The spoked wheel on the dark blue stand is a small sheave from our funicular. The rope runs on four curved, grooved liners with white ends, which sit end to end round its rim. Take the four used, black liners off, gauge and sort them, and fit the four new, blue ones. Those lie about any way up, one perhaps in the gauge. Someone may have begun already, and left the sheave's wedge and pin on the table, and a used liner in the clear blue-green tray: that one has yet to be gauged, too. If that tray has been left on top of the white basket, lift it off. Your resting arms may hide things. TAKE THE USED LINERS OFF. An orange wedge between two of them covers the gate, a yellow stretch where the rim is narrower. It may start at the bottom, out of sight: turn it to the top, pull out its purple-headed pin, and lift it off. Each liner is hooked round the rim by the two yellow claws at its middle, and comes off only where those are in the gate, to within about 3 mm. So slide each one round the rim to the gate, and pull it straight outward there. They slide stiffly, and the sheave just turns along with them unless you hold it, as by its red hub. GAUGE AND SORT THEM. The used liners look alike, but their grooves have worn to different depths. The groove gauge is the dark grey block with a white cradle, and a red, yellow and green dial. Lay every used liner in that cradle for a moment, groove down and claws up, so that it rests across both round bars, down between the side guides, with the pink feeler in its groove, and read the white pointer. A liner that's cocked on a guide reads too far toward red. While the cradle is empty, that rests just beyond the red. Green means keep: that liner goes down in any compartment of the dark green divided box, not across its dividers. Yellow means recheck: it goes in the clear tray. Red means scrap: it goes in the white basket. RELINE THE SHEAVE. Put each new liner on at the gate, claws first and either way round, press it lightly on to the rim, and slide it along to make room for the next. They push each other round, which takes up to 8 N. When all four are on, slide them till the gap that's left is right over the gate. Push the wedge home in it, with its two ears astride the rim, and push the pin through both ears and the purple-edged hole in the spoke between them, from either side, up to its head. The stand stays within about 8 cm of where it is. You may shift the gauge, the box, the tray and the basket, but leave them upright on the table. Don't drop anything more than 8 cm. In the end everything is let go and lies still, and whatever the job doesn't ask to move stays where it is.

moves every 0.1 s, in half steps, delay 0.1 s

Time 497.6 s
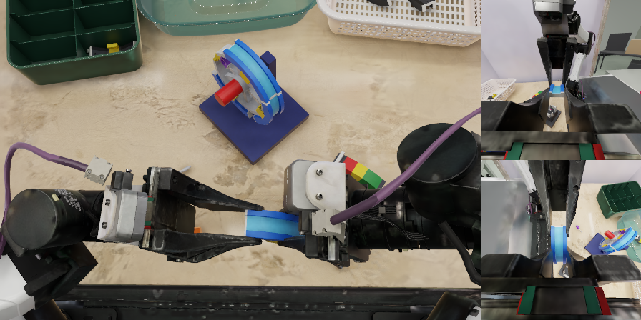C571 R510635281412547509507494600030 L506628282596473491492506400031

L498500499500500500522
hold
hold
hold
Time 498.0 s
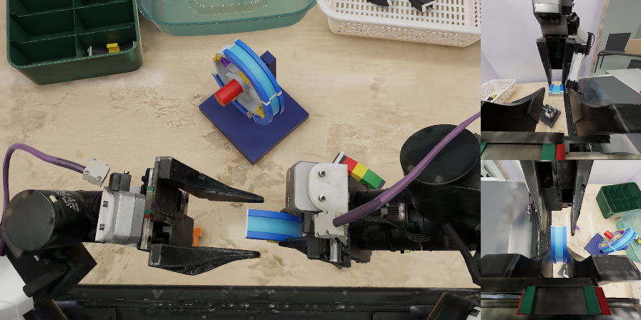C571 R510634281412546509507494600030 L505628281596473490492506401054

hold
L500504500498500503500
L498506499497502505500
L483506493495508504500
R500502500498502499490 L470506485494512506500
R502504517496510495490 L444496493492508502500
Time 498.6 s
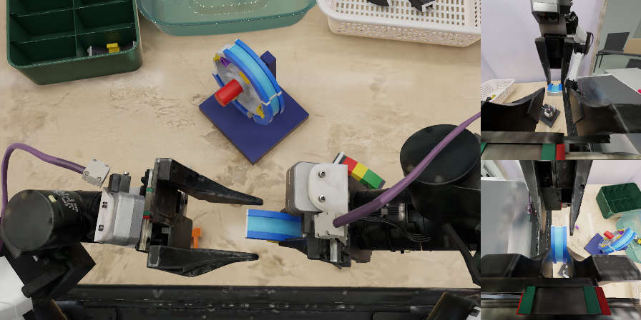C571 R510634281412546509507493600030 L504628280596473489490506401054

R503506534493518492490 L427492499489504498500
R503504562491530488490 L431508511480496498500
R503496583489538487490 L444520516471494497500
R504488576490536490490 L462524513470496496500
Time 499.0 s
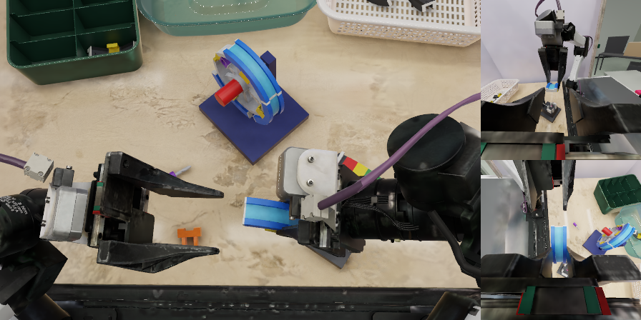C571 R510637287415551514513495599030 L494625282595470492493505400054

R508488578488538489490 L470534520464494498500
R510488579488538489490 L471538522462494494500
R509486577488538489490 L475538523464492495500
R508492583486540488490 L474536529461490491500
